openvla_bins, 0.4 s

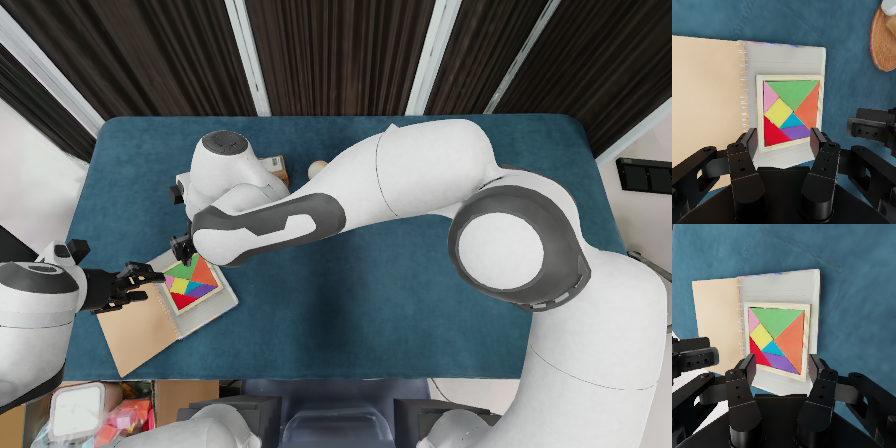R -296 69 791, -38 60 71, 73 -28 63, 54. L -396 133 762, 39 13 91, 73 -65 -22, 54. Camera 856, 0 -40 -92

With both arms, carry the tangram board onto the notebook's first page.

127 128 128 128 128 128 161 128 128 128 128 128 128 163
